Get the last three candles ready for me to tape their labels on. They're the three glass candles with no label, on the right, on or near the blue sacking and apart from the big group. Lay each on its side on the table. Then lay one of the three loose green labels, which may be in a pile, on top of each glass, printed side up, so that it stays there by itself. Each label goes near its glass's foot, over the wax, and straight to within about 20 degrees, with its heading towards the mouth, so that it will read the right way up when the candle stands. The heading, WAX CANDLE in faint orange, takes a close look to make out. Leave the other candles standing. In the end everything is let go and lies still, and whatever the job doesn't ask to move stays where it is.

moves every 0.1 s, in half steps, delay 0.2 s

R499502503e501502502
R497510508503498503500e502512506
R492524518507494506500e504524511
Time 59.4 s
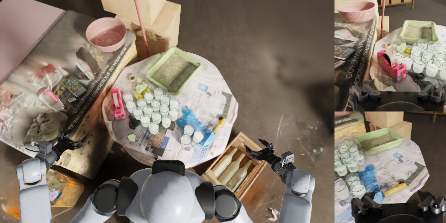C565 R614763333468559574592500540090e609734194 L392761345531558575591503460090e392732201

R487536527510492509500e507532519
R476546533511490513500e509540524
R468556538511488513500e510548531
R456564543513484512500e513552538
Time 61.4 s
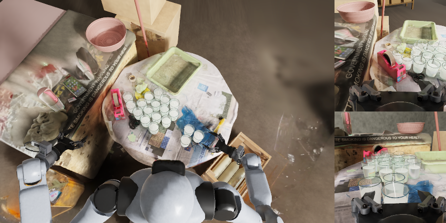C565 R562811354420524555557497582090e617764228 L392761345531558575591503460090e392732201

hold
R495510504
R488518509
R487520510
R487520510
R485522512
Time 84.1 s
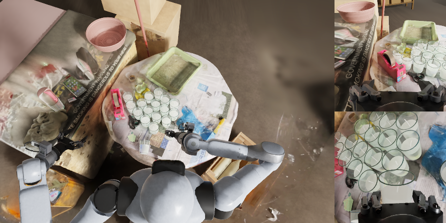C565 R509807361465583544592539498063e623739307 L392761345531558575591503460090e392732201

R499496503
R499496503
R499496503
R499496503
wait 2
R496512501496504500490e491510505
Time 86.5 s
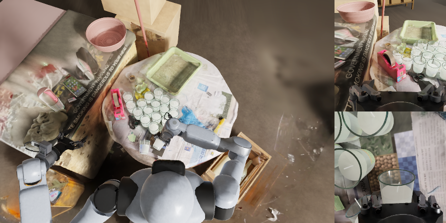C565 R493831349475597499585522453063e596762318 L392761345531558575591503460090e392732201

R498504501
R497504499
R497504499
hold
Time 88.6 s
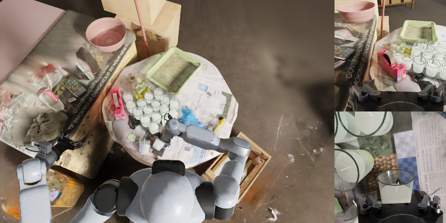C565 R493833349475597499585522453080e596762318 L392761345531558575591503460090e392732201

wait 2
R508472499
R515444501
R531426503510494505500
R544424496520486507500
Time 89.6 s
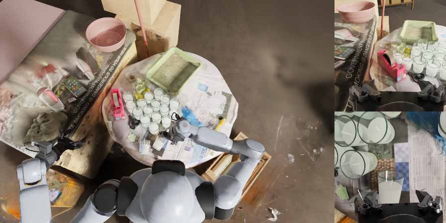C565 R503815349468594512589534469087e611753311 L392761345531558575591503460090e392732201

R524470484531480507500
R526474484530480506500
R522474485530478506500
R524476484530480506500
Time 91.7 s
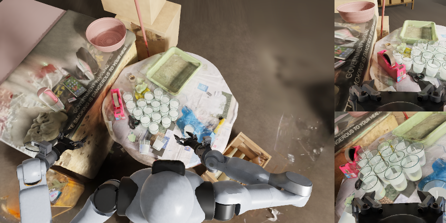C565 R527800361450550570586533538089e639732268 L392761345531558575591503460090e392732201

R575534533540492487500e501504474
R564540505535484484500e501502476
R551544482530480484500e500500478
R540544471524480484500e502500482
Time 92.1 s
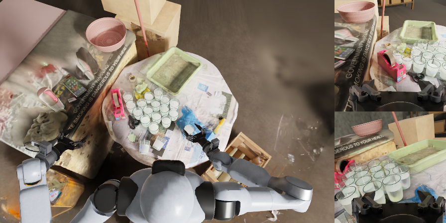C565 R539803369448532579585515550089e639732264 L392761345531558575591503460090e392732201

R526538466516482487500e501498487
R517524478509488490500e501498491
R509514490502496495500e500498496
R504502499
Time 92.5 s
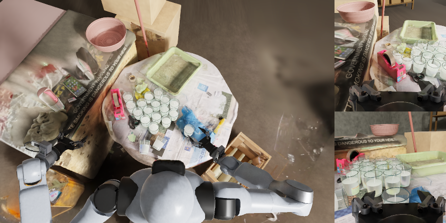C565 R545810363439525575577497564089e639732260 L392761345531558575591503460090e392732201

hold
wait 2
R496510506
R491518510
R490522513
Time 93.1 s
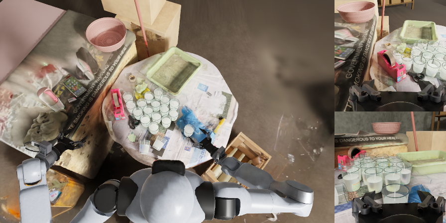C565 R546811363439525575577496564089e639733260 L392761345531558575591503460090e392732201

R492524512
R490526513
R490526513
R491526514
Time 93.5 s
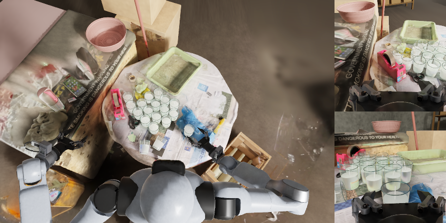C565 R543816366439524575577497564089e638738262 L392761345531558575591503460090e392732201

R488526513
R489522511
R491520510
R490522513
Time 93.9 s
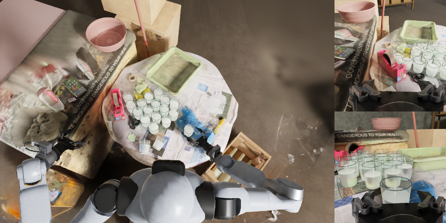C565 R541820368439524575577497564089e636744264 L392761345531558575591503460090e392732201

R486524514
R488520513
R491516510
R491512510
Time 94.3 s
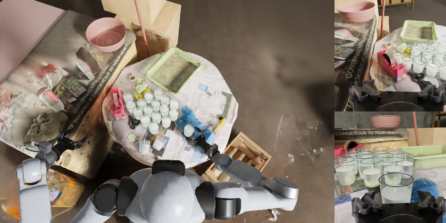C565 R539824371439524575577497563089e634748266 L392761345531558575591503460090e392732201

R493508505498500501461
R496504501498500501461
R499502498500500500472
R497502499500498500489
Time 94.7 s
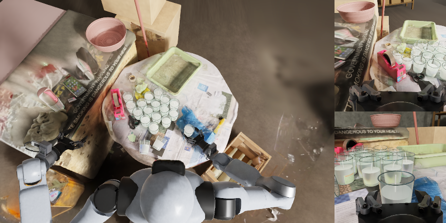C565 R538825372439525575577497563062e633750267 L392761345531558575591503460090e392732201

R497502499500498500488
R500502500500500500488
R499486498
R497472497497500499490
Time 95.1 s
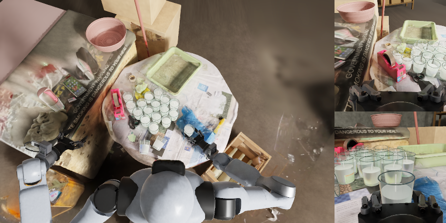C565 R538825372439525575577497564063e633749266 L392761345531558575591503460090e392732201

R483454479487498494490
R469440465479498491490
R461436461475498490490
R463446465472496489490
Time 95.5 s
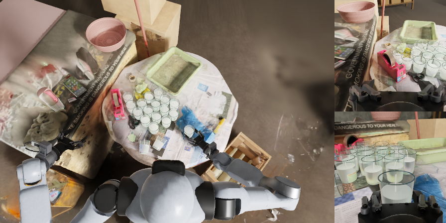C565 R537822369441534573577499564063e635744266 L392761345531558575591503460090e392732201

R470452471472496489490
R474456476472498487490
R474458478473498487490
R473456480473498487490
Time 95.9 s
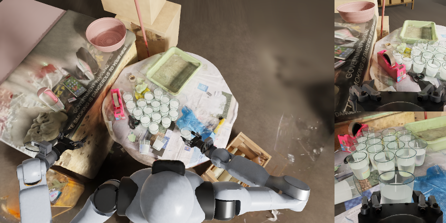C565 R532815360446559559577508563063e638736266 L392761345531558575591503460090e392732201

R474462482472498487490
R473462487474498489490
R478466487475500486490
R480466486473500487490
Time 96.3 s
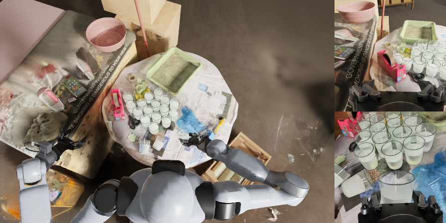C565 R528810354453577543578514561063e637735274 L392761345531558575591503460090e392732201

R483472489479498489490e490422602
R495480498484498487490e487422589
R498490501493500492490
R499492509
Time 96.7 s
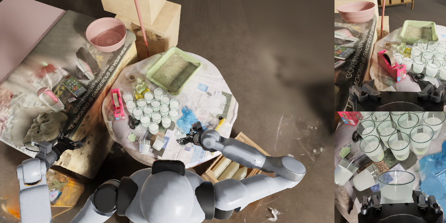C565 R525806350460588527580518557063e635730288 L392761345531558575591503460090e392732201

hold
R499496503
R499496503
R499496503
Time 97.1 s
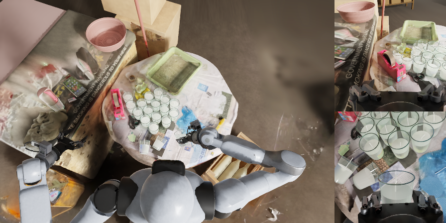C565 R525805351461588527580517557063e633726295 L392761345531558575591503460090e392732201

R499498503
R490506495494498500490e494500513
R467526481482496503490e479500547
R444552461470494499490e458494585
R439570447458492492490e434482613
R451578446456494485490e414466628
R482580458460498475490e399448623
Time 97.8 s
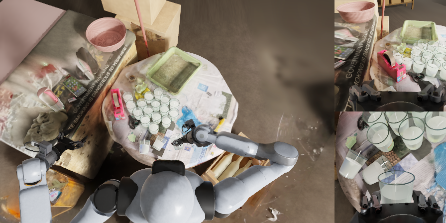C565 R514814342461592505578530556063e624723308 L392761345531558575591503460090e392732201

R510574475467500465490e390436609
R532558499477504464490e393432589
R538542515488506468490e412440560
R531524518494504479490e445462534
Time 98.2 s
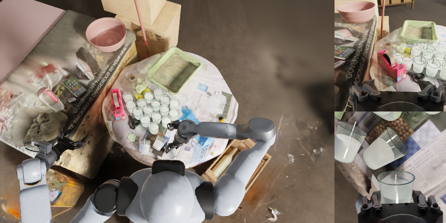C565 R512828335480596480584527547063e606714329 L392761345531558575591503460090e392732201

R515510511499502492490e477484513
R506502504
hold
hold
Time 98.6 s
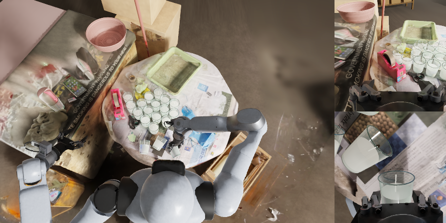C565 R516831337488597479587520545063e597708335 L392761345531558575591503460090e392732201

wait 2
R502504499
R502508499
R502508499e484486508
R500506500e480480510
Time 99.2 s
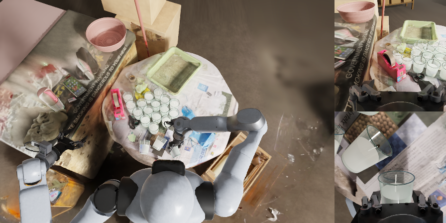C565 R516831337488597479587520545063e596707335 L392761345531558575591503460090e392732201

R501504504
R503504501
R500504500
R500504500e479482508
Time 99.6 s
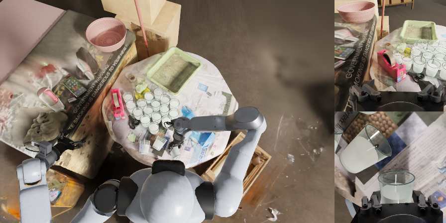C565 R516832337488597479587520545063e594705336 L392761345531558575591503460090e392732201

R500506500e476478509
R504504505
R503504503
R501504502
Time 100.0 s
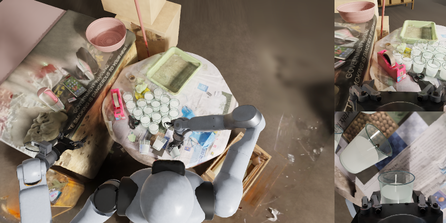C565 R516833337488597479587521545063e592702337 L392761345531558575591503460090e392732201

R500506500e481486507
R500506500e478484509
R500500500
hold
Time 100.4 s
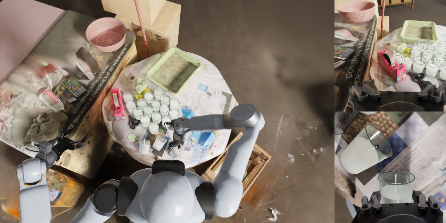C565 R515833337488597479587521545063e590701338 L392761345531558575591503460090e392732201

hold
hold
hold
R500500500501500502518 L500500500500500500460
R500500500501500502518 L500500500500500500460
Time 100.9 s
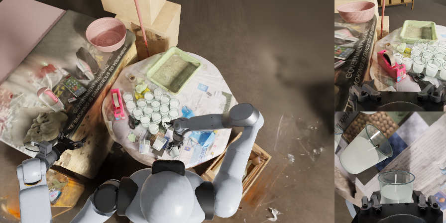C565 R515833337488597479587521545063e589700338 L392761345531558575591503460090e392732201

R500500500500500500514 L500500500500500500470
L500500500500500500489
hold
hold
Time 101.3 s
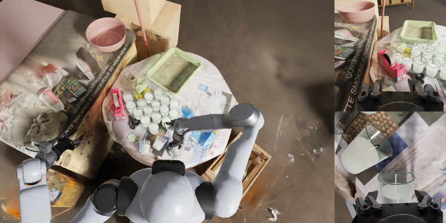C565 R515833337488597479587521545079e589700338 L392761345531558575591503460049e392732201

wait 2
R501490504 L503504501498500501500
R504478505 L507508502496500501500
R504470505 L511510502496500501500e490454497
R503474503 L511510500496500500500e489440494
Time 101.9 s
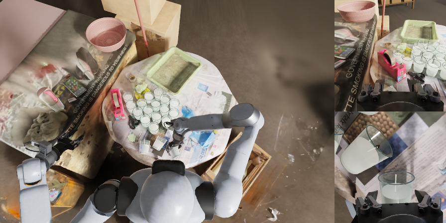C565 R515831338488597479587521545079e589698338 L392762345531559575592503460049e392730201

R508476503e493462494 L507514497494500500500
R512476504e495458491 L506508500496500501500
R517476504 L509506501e494454500
R516476502499500503500 L509506501496500501500e491440499
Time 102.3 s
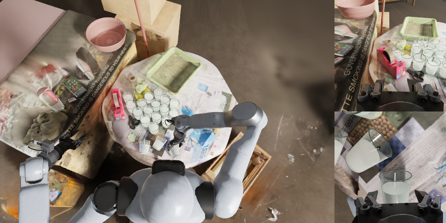C565 R516827339487597479587521545079e590694336 L393764345530561574592502461049e390723200

R516474502 L507512497493500503500
R516476502e498458488 L508508499
R509484501e483456494 L506504500e494460502
R516486502 L506504500498500501500e495450504
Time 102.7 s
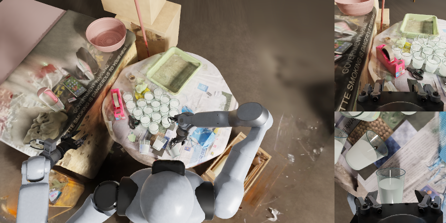C565 R520821340486597479586523545079e593688334 L395765346530563572592502461049e389715201

R522486500501500502500 L506510498
R524484501 L509506501496500500500
R526484501501502502500e500462483 L509506501
R524482501e492454484 L509506501498500501500e494480507
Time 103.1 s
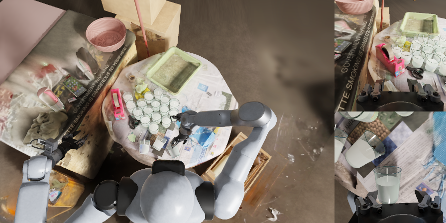C565 R524818341485597480586522545079e593682331 L395766345529564571592501462049e388710201

R529482504 L507508502496500501500e494476507
R517490500 L506506500
R517490500501500502511 L507502502
R521486498501500504511e492462484 L507504502
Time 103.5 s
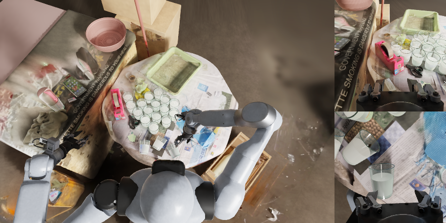C565 R528815342485597481586523545079e593675328 L396767346529565570592501462049e387707202

R524482501500502504508e483452483 L509506501496500501500
R529482504 L509508501
R529484502 L509504501497500499500
R524484501501502502500e495468481 L506506500
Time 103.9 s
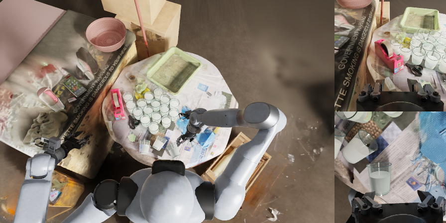C565 R532811343482597481586525545089e593670325 L397768346528567569592501462049e387707203

R518488502e478464487 L507506502498500501500
R522488502503500501500 L507506502e494486507
R522486502 L509506501496502500500e495486508
R524482501501502504500e486468482 L506506500
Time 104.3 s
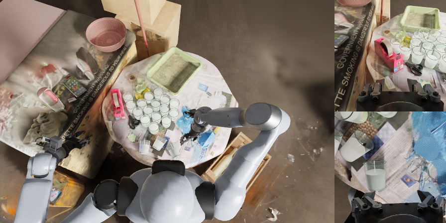C565 R536808343481597482586525545089e592664321 L398769346528567569593500463049e386707204

R524482501e475460484 L507504502498500501500
R529484504501500502500 L504506500
R525484503 L509506501496500501500
R523484504501502502500e480472486 L508506499
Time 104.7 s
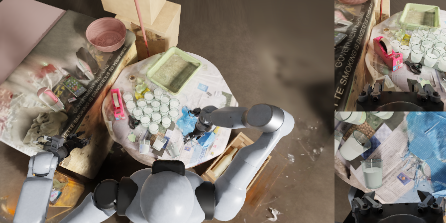C565 R541805344478596483585527545089e591659318 L399770346527569567593500463049e385705205

R523484504501502504500e465464488 L509504501
R529484504 L507506502497500499500
R529486502501502502500 L507508502
R523484504e483476485 L506506500496500501500
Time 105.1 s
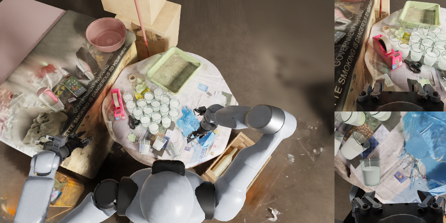C565 R546802345476596484585529545089e589655315 L400772346527570566593499463049e385705206

R525484503501502504500e468470489 L506506500e495488508
R528482506 L509504501
R527484504503502501500 L508506499497500499500
R524484506501502504500e487482488 L509506501496500500500
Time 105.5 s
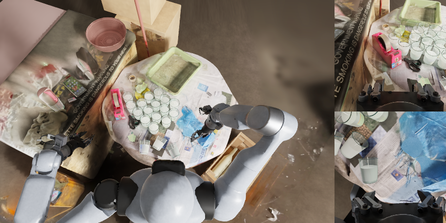C565 R550798346474595485584530544089e587651312 L401773346526572565593499463049e384704207

R523484504501502504500e479482491 L507506502
R528484506503502501500 L507504502
R526482505 L506506500498500501500
R524482506501502504500 L509508501496500501500
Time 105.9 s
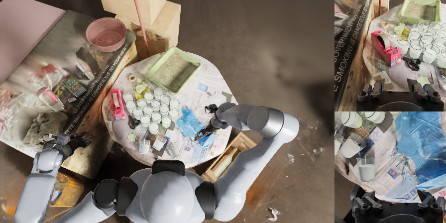C565 R555795346471595487584532544089e586648309 L401774346526573564593499464049e383704208

R524482506 L509508501
R523484504501502504500e494490490 L509504501497500499500
R523484504e490488491 L508506499
R527486504501502502500 L507506502496500501500
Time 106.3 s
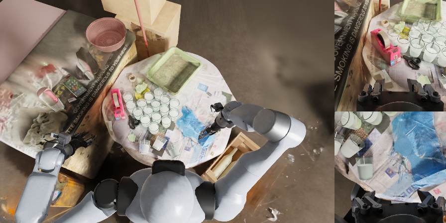C565 R559791347468594488583534544089e589647306 L402775346525574562593498464049e382704209

R522484507 L509506501e494488511
R521486505501502504500 L509504501e495488508
R519486504 L506504500
R517488504e501494491 L504504500497500499500
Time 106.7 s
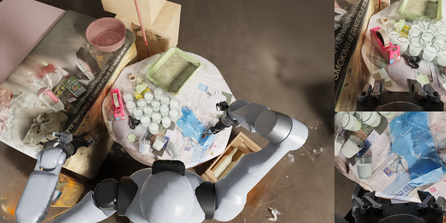C565 R564788348467594488583535544089e589646304 L403776347525575561593498465049e381703210

R514490503503502501500 L506504500
R514492503 L503504501
R511492500501500502500 L503504501498500501500
R509492501 L504504500
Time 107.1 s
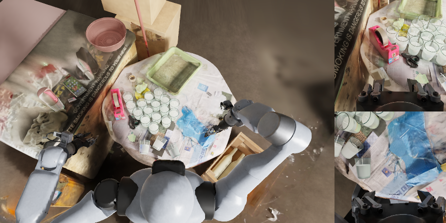C565 R567786349466593490583535543089e590645302 L404777347525576560593497465049e380703211

R510494503
R509494501501502502500 L504502500
R509494501 L504504500498500501500
R507494502 L506504500
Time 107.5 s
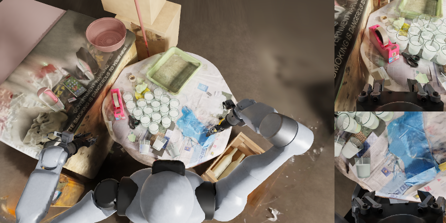C565 R568785349465593490583536544089e591645300 L404777347524576560594498465049e380703212

R507494502 L506504500
R509494501501500502500 L506504500498500501500
R509494501 L506504500
R507494502 L506504500
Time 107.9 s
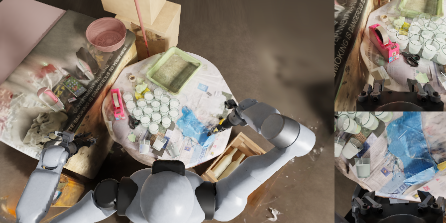C565 R570784349464593491582536544089e592645299 L405778347524577559594498465049e380703212

R507494502501502502500 L504504500498500501500
R509494501 L506504500e494492511
R509496501 L509502501497500499500
R507494502 L506504500
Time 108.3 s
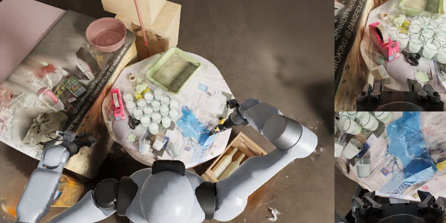C565 R571783350463593491582537544089e593645298 L405779347523578558594498466049e379703213

R504496500 L504502500
hold
hold
hold
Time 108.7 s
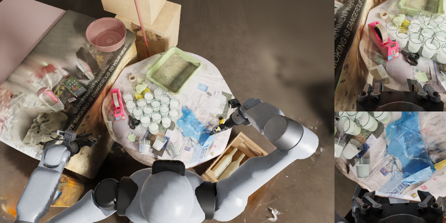C565 R572782350463593491582537543089e594645298 L406779347524578558594497466049e378702215

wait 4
L504502505e495502508
L513508516499500496500e485506521
L529514532498500490500e473512541
L537522546499498485500e463518559
L549532556495496482500e457524579
L560544560491496482500e455526599
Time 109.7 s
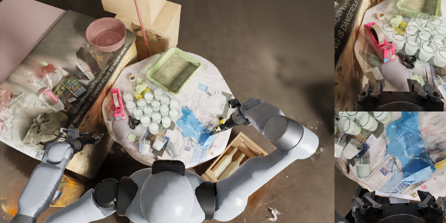C565 R572782350463593491582537543089e594645298 L411782351528577557594492466049e374704221

L571552561486496482500e457526615
L577564554483496485500e464524628
L580574546479496489500e472520639
L581584533473496496500e485516650
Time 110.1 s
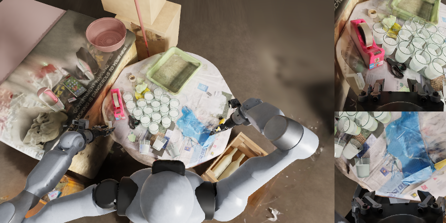C565 R572782350463593491582537543089e594645298 L427793365537578551592475471049e365709246

L575588522469498503500e499510657
L569592506467500509500e513506656
L554592494467500515500e528496650
L537584484468500523500e540488643
